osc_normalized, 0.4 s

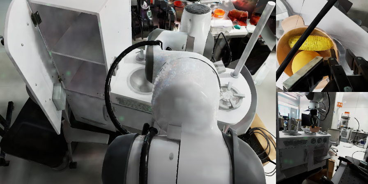R 707 -163 353, 1 -8 -100, -30 95 -8, 25. Camera 156 39 1047, 60 -1 -80, -2 -100 0

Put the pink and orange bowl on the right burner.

[0.001, 0.000, -0.005, 0.000, 0.000, 0.000, 0.49]
